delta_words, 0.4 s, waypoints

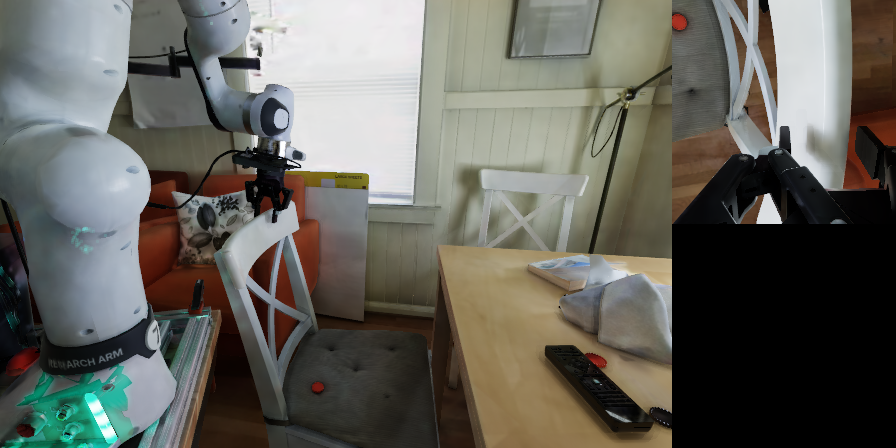R -201 270 903, -17 98 -6, -94 -14 31, 53. Camera 419, 0 31 95, 100 1 0

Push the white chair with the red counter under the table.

R left 55 up 39 near 15 tipaway 11 cw 2 tipright 9 close 6
